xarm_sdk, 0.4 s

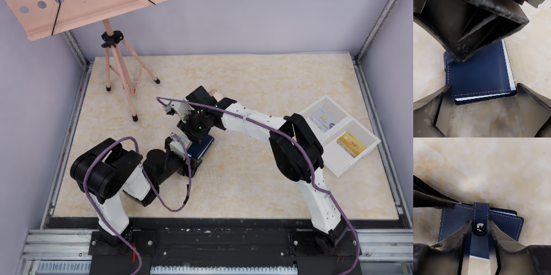R 349 101 49, 16 57 -80, 92 -37 -8, 20. L 296 105 22, 73 -60 -32, -63 -77 1, 76. Camera -158 15 962, 48 3 -87, 1 -100 -3
right.set_servo_cartesian([348.6, 100.9, 49.3, -174.5, -36.1, 64.7])
right.set_gripper_position(191)
left.set_servo_cartesian([296.3, 105.2, 21.8, 178.1, -71.4, -37.5])
left.set_gripper_position(713)

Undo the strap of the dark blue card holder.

right.set_servo_cartesian([354.9, 112.4, 60.3, -173.7, -26.8, 64.3])
right.set_gripper_position(70)
left.set_servo_cartesian([295.6, 106.1, 20.2, 178.7, -71.2, -38.5])
left.set_gripper_position(582)
